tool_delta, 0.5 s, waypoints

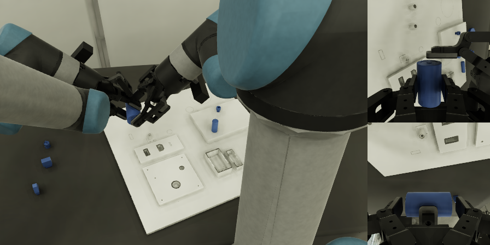R -109 572 583, -70 71 -12, 17 0 -98, 72. L -123 568 582, 70 71 12, 70 -71 12, 31. Camera 700, 1 72 69, 100 -1 0

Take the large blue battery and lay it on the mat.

R546508456499507497501 L493462464505501499489
